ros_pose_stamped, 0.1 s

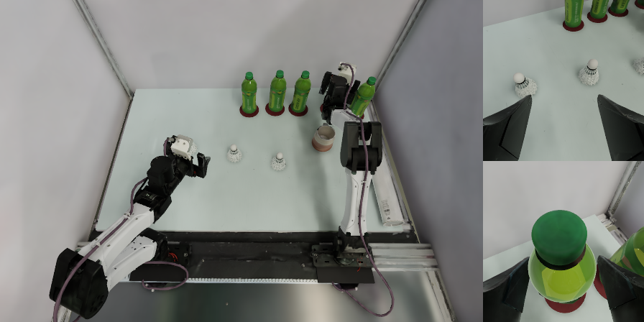R 660 -377 125, 89 -42 -19, -43 -90 0, 86. L 300 185 175, 91 -37 -21, -38 -93 0, 85. Camera -178 4 939, 51 3 -86, 1 -100 -2
right_pose: {position: {x: 0.6596, y: -0.3774, z: 0.1254}, orientation: {x: 0.752, y: -0.171, z: 0.621, w: 0.139}}
right_gripper: {position: 0.0855}
left_pose: {position: {x: 0.3001, y: 0.1845, z: 0.1752}, orientation: {x: 0.764, y: -0.149, z: 0.617, w: 0.120}}
left_gripper: {position: 0.0855}

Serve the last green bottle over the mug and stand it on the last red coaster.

right_pose: {position: {x: 0.6320, y: -0.3662, z: 0.1451}, orientation: {x: 0.755, y: -0.173, z: 0.616, w: 0.143}}
left_pose: {position: {x: 0.3000, y: 0.1845, z: 0.1750}, orientation: {x: 0.764, y: -0.149, z: 0.616, w: 0.120}}
left_gripper: {position: 0.0856}
